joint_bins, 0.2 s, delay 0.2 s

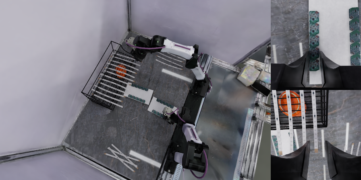R joints 12 127 136 -65 8 11, 513 -214 219, 57 -2 -82, -3 -100 0, 34. L joints -78 91 37 -18 -48 -65, 157 63 27, 76 -5 -65, -7 -100 -1, 23. Camera 305 291 1142, 12 -28 -95, -91 -42 1

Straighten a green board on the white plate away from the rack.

128 128 128 128 127 128 104 128 128 128 128 128 128 0
